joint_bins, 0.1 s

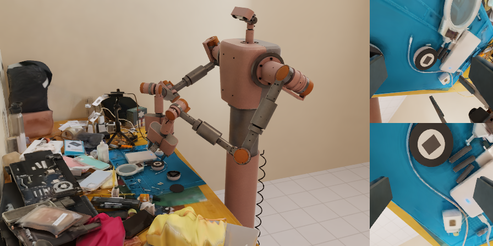R joints 155 -100 -136 -61 41 113 -3, 454 -39 112, 1 0 -100, 80 -60 0, 76. L joints -121 -84 130 -98 -46 88 -86, 509 96 138, 8 -57 -82, 55 -66 51, 77. Camera 947 1674 881, -32 -88 -34, -94 34 0

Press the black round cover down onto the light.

done
